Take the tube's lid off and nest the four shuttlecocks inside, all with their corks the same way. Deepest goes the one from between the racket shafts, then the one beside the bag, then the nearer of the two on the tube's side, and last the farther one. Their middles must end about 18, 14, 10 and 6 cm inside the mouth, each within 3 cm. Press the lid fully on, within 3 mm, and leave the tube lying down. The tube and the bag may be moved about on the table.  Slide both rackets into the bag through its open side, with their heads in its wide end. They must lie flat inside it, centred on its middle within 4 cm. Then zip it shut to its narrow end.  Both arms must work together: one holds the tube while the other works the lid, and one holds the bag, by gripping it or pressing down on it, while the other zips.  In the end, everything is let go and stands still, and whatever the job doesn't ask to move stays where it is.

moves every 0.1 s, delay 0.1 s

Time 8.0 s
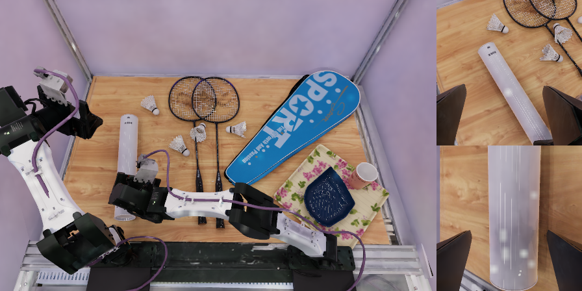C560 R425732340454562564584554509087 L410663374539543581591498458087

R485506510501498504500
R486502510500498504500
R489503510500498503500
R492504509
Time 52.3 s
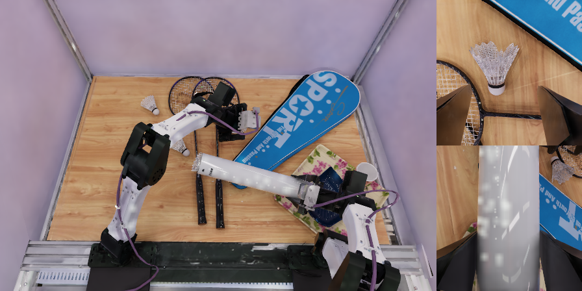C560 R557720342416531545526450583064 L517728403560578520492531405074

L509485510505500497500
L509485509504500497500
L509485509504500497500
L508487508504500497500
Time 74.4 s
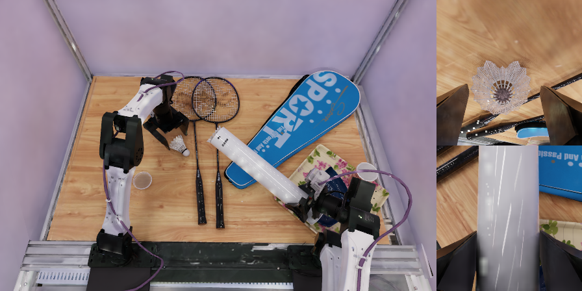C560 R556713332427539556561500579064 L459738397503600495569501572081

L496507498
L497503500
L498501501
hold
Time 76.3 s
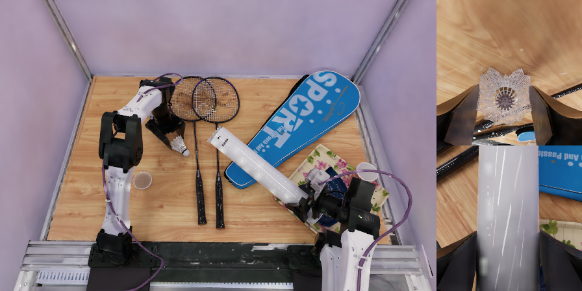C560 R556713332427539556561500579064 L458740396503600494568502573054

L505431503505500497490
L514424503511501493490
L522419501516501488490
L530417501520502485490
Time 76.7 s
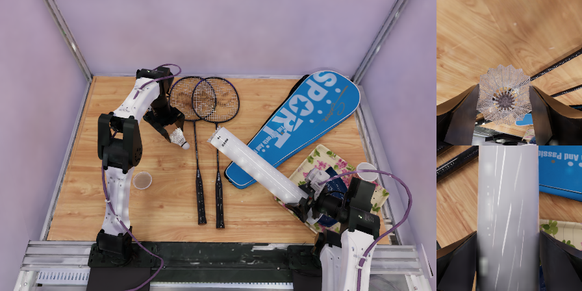C560 R556713332427539556561500579064 L459727398505600497568499573054

L535418504523502482490
L542426504524503482490
L547433506524504481490
L541452502519503485490
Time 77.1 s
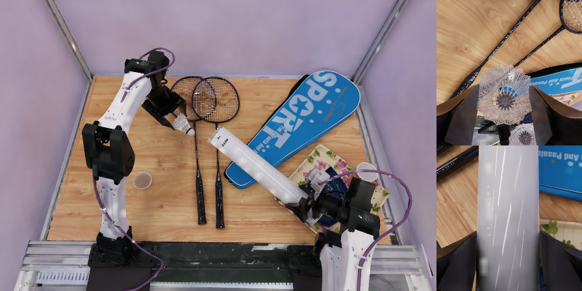C560 R556713332427539556561500579064 L466705398519597516567475570054

L533466500514502488490
L523477498510501492490
L518482498509501493490
L517482499509501494490
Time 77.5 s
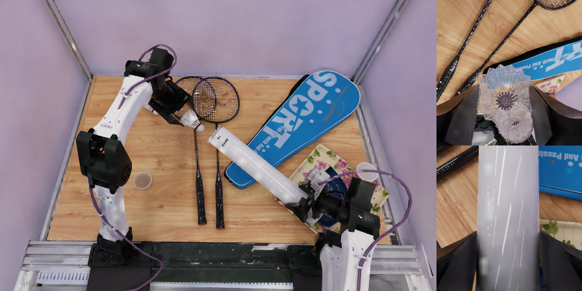C560 R556713332427539556561500579064 L473698397527593525565463566054

L516480498509501494490
L517477499510501494490
L516478498509501494490
L514480500508501495490
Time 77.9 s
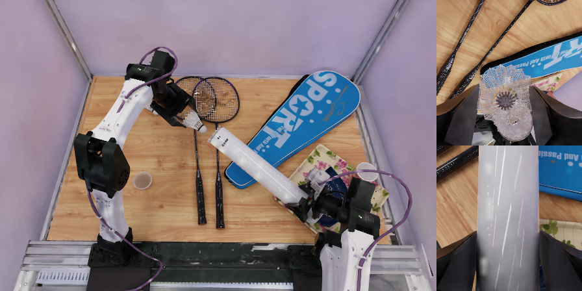C560 R556713332427539556561500579064 L475697395529592527564460566054

L512482502507502495490
L510484503507502496490
L510484503506502496490
L509485503506502496490
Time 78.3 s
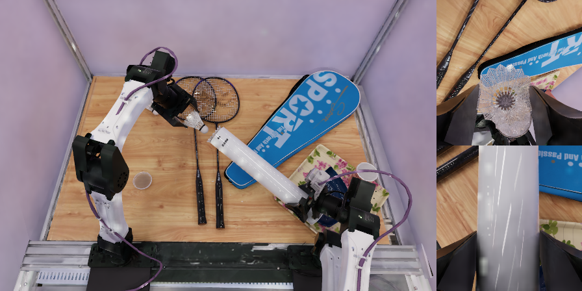C560 R556713332427539556561500579064 L476696394530591528564459565054

L509484502506502496490
L508485502506501497490
L507487501505501498490
L504493501503500499490
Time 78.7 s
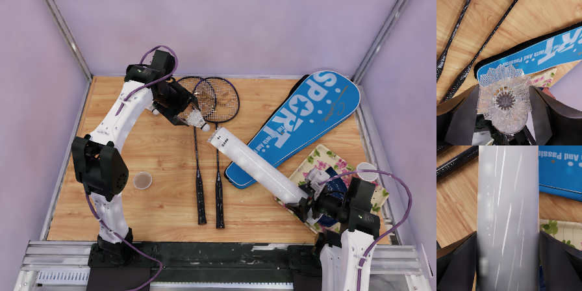C560 R556713332427539556561500579064 L478693395533589532564454562054

L501499502
L499503502
L499503501
L499503501
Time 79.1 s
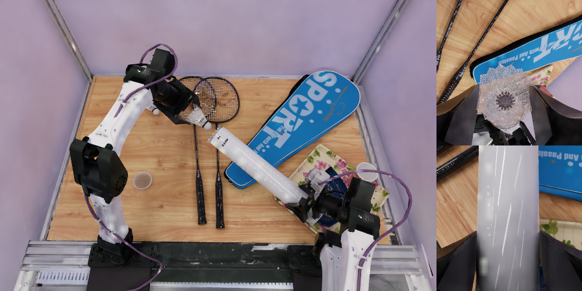C560 R556713332427539556561500579064 L479692395533588533563453561054

L499503501
L499503501
L499503501
L499503501
L499503501
L499503501
L509505491498501499490
L519506481497501498490
L527509474497501498490
L529506472498501498490
L523497480
L516492487504499498490
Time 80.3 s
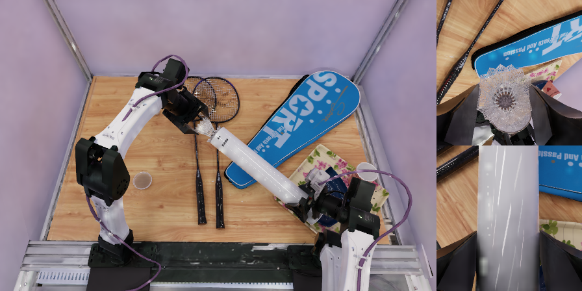C560 R556713332427539556561500579064 L487697388534590527565457563054

L512493491504498498490
L510496491503498499490
L509497491
L508496492
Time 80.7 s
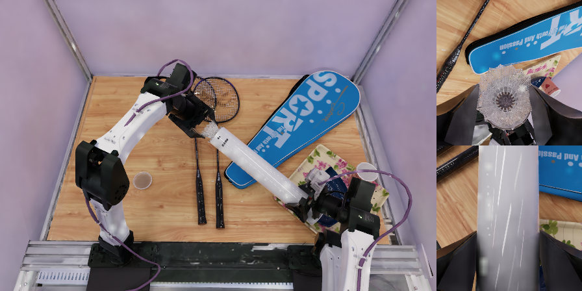C560 R556713332427539556561500579064 L492698384536589528564455563054

L506495492
L506495492503499500490
L506495492
L504495493
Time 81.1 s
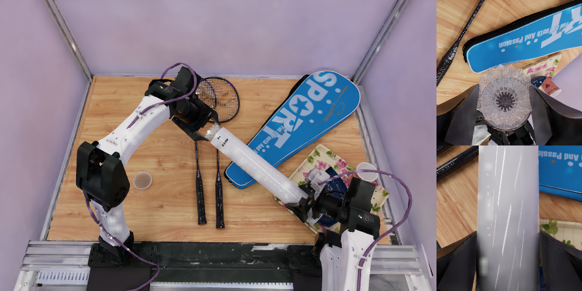C560 R556713332427539556561500579064 L494698383535589528563455563054

L502494495503500500521
L499494497502500499521
L498494498503500499517
L499493497
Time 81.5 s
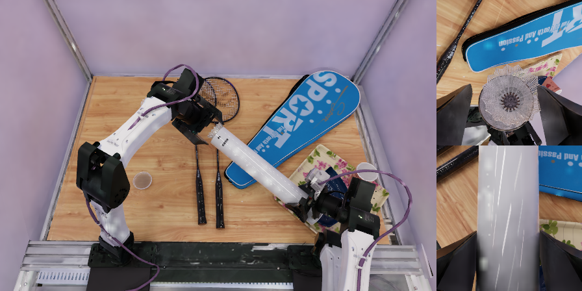C560 R556713332427539556561500579064 L495698382535589528564455563073

L498493498
L499493498
L500495499
hold
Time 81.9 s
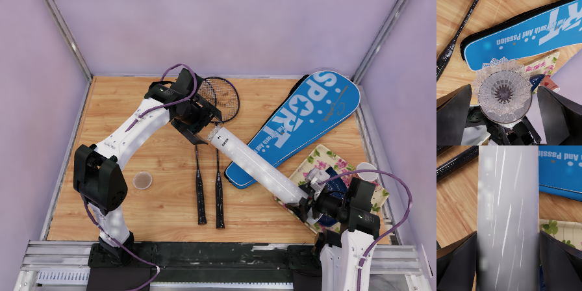C560 R556713332427539556561500579064 L495696382537588531563452561074

L500504499
L500504499
L500503499
hold
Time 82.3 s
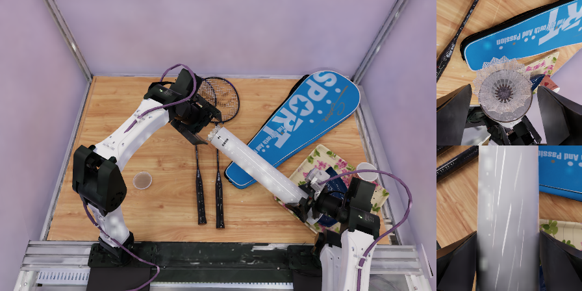C560 R556713332427539556561500579064 L494696381536588531563453562074

hold
hold
L491496508499500501511
L481491515499500501511
R513501507500503500490 L471491515502502503500
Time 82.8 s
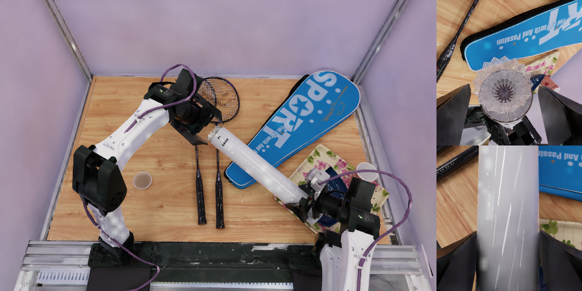C560 R556713332427539556561500579064 L494696381536588531563453562080

R526502515500506500490 L463492513505504506493
R524502514500506501490 L471498506504505506492
R526496516503504500490 L480505487507508509480
R525491518508502499490 L486512471510510512486
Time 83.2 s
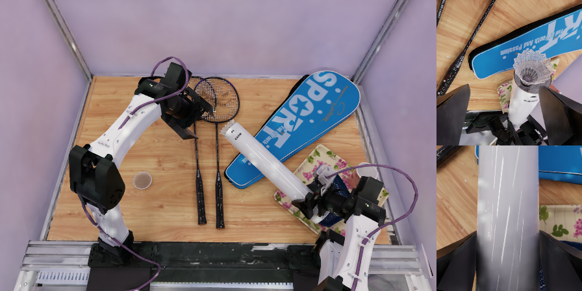C560 R563718335432543560568507573064 L486695385533588534566453558074

R521487517509501499490 L489512472510508511490
R514488513507500500490 L495509474514510512489
R502489506507498500490 L499510479517510513489
R499487504507498500490 L497512485513508511492
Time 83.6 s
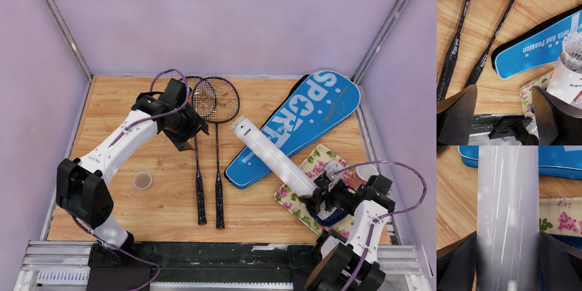C560 R569718338434542562570505571064 L484700375527589537575456550057

R498486504506499501490 L500513482514508513492
R498488503504499502490 L503511485516508514493
R498488503504499502490 L507516478518509518492
R499489503503500502490 L512515474518510519500
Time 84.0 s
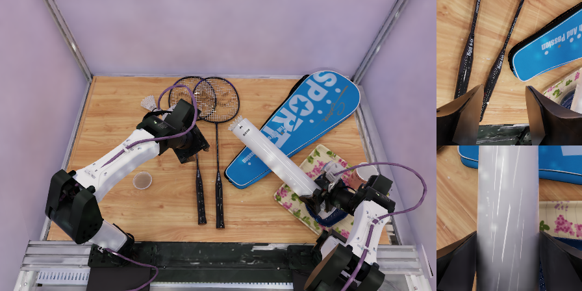C560 R569716339434541563569502572064 L485706363519587546586463534046

R499493502 L515514478519509520500
R499497500 L514514481519507521500
L515514482518506522500
L515516482518505522500
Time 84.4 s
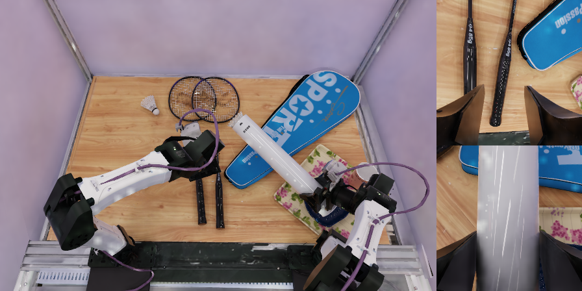C560 R569714340433538564569500572064 L492710353514582556595473517044

L514521483517503523500
L511520484516502522500
L505513491514500518500
L500512499511498513500
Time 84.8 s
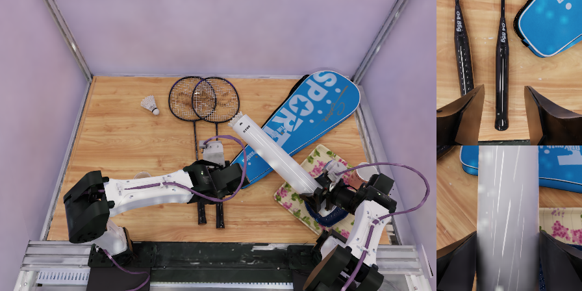C560 R569714340433538564569501572064 L500718343504575566600492503044

L497509506509497508500
L498510507508497506500
L499513505506498505500
L498515503505499505500
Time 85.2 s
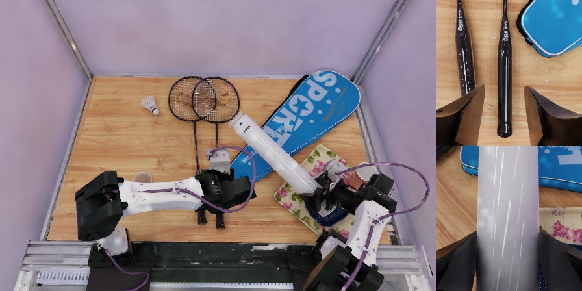C560 R569714340433538564569501572064 L501720343501571570600496503044

L496516503504499506500
L496514503504499506500
L498514503504499505500
L497514502504499505500
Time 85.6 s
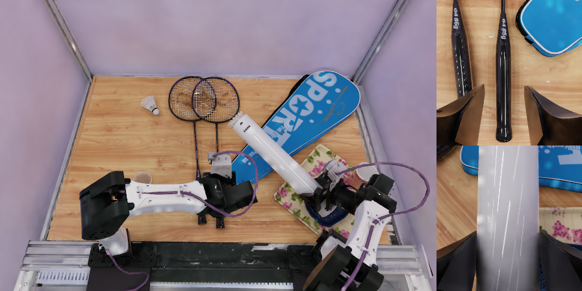C560 R569714340433538564569502572064 L501722343500570571600497503044

L496513503503498505500
L495510504503498505500
L495507505503498505500
L495505505503498505500
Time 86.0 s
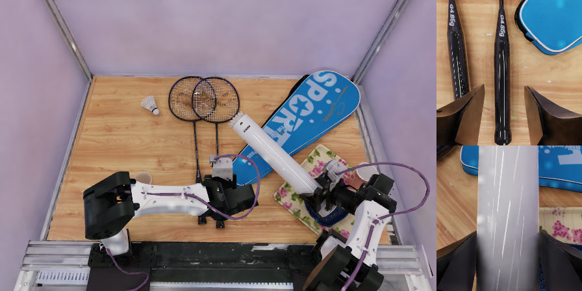C560 R569714340433538564569502572064 L501725342500570572600498502044

L494505504503498505500
L494505504503499505500
L494505504503499505500
L495504503502499504500
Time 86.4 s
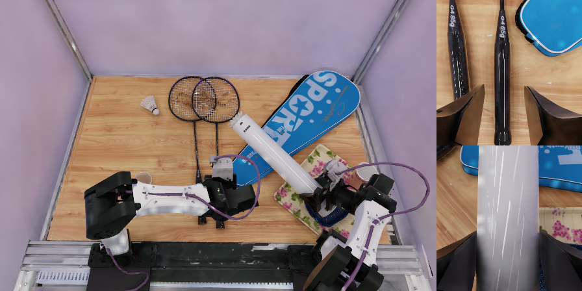C560 R569714340433538564569502572064 L501725343499569573600499503044

L496503502501499503500
L497501501
L497500500
L498499500
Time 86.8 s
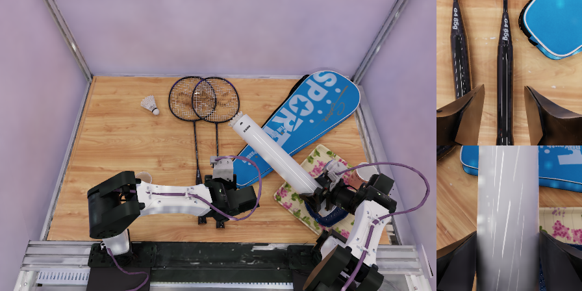C560 R569714340433538564569502572064 L501726343497568573600501504044

L498500500
hold
hold
hold
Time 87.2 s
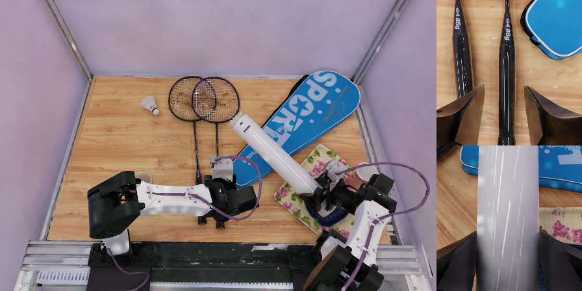C560 R569714340433538564569502572064 L500726343496568573600502504044

hold
L500511510
L500520518
L501523518
L502526520
L506522517
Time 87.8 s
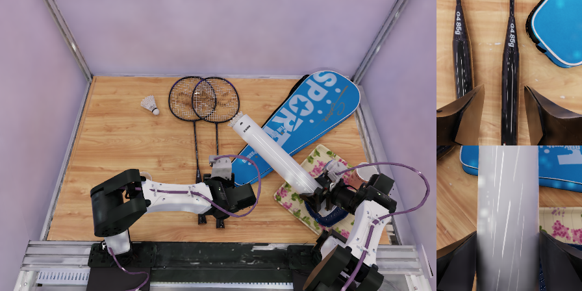C560 R569714340433538564569501572064 L498732347493568573600504505044

L508520515500503497500
L507518513499503497500
L507513509499503497500
L508511507499502497500
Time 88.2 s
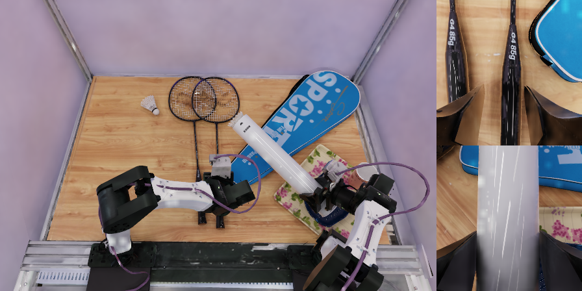C560 R569714340433539564569501572064 L498737351494567574600504505044

L507511505498502497500
L505513504498502498500
L504514503498502498500
L504514503498502498500
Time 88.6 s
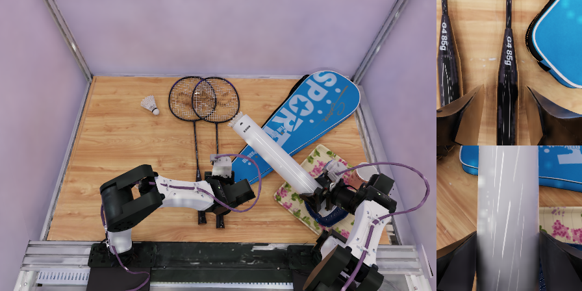C560 R569714340433539564569501572064 L499738352495566575600503505044

L504513503498502498500
L504510503498502498500
L504507502498501498500
L504505501498501498500
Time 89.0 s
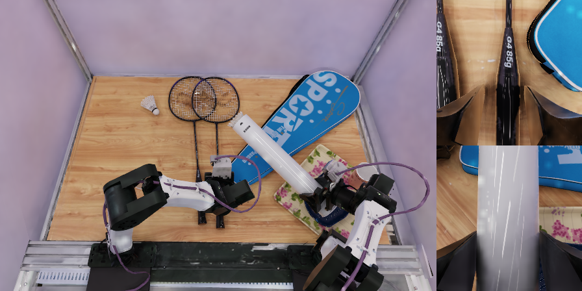C560 R569714340433539564569501572064 L499741353495566575600503504044

L504505501498501498500
L504504501498501498500
L504504501498501498500
L504503501498501498500
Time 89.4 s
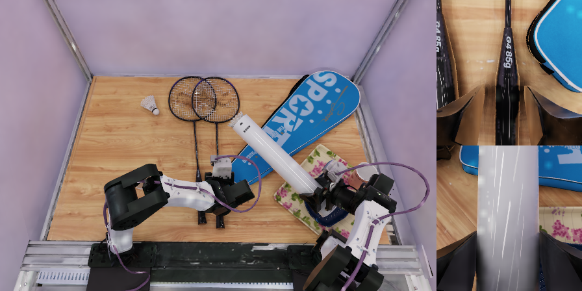C560 R569714340433539564569501572064 L499741353495567574600503504044

L502503500
L501503499
L500502499
L499502498
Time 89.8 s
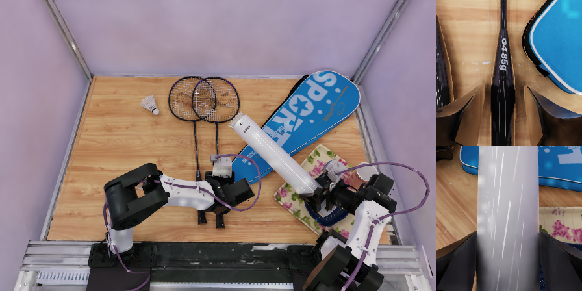C560 R569715339433539564569501572064 L500742353497567574600501504044

L499502498
L499502498
L499502498
L499502498
L499502498
L499502498
L499502498499501501460
L499502498499501501460
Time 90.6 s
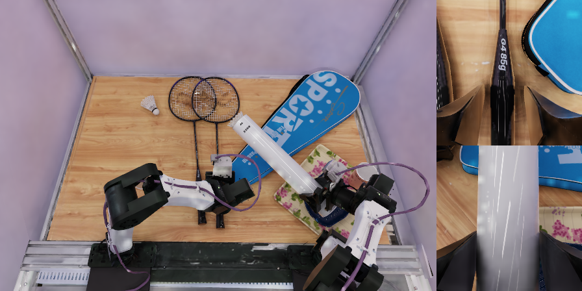C560 R569715339433539564569501572064 L501742353497567574600501503037

L497502499499500502469
L496502499499500502476
L497502499499500501476
L497502499499500501475
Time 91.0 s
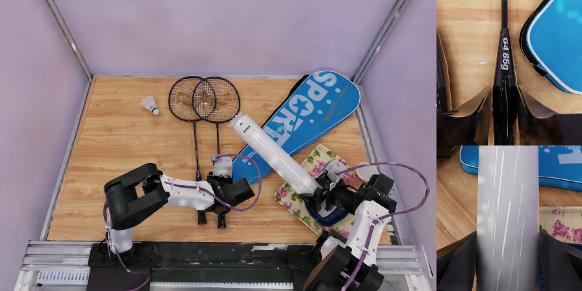C560 R569715339433539564569501572064 L501742353498567574600500503025

L497502499
L497502499
L497502499
L497502499
L497502499
L497502499
L497502499
L497502499
L497502499
L497502499
L497502499
L497502499
L497502499
L497489498501500502490
L497477497504500502490
L496464496506500502490
L496452497508500501490
L494439500511498498490
L494431505515497494490
R489496492503497501490 L487429511518495490490
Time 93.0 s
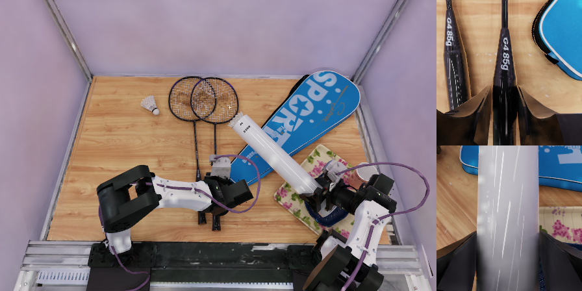C560 R569715339433539564569501572064 L497735350495568573600506501025

R478493483506494503490 L479430515520493488490
R469490477507492505490 L469437515520491488490
R464488474508491507490 L463443516519490489490
R466487478507491509490 L466451516517491491490
